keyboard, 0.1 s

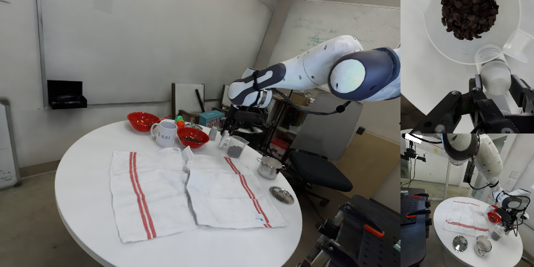R 234 396 933, -6 99 14, -92 0 -39, 35. Camera 473, 10 41 91, 97 -25 0

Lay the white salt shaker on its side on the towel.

> r23 s3 k1 x35
